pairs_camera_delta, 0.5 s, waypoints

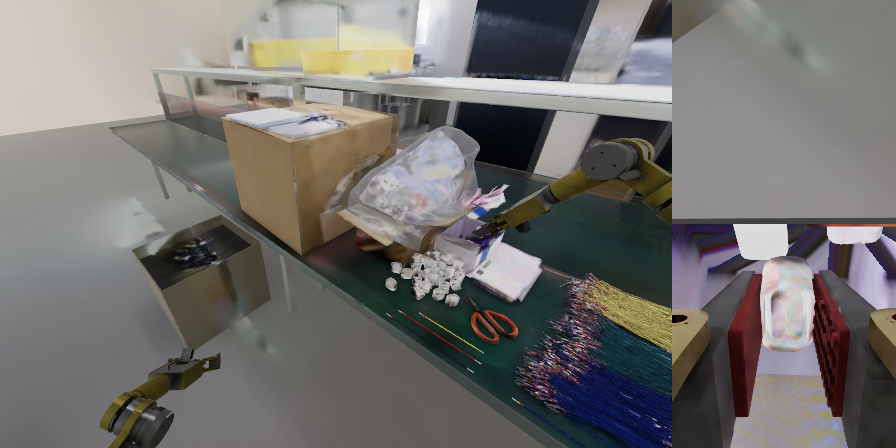R 426 20 795, -30 41 86, -78 41 -47, 18. L -415 420 865, 0 18 98, 100 -4 1, 83. Base. Camera 533, -1 -85 -53

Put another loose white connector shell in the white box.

R: position x=-10 y=+18 z=+21 rotation rx=-2.8 ry=+1.6 rz=-2.3 grip=-4 | L: position x=+0 y=+0 z=+0 | base forward=+0 left=+0 turn_left=+0.0
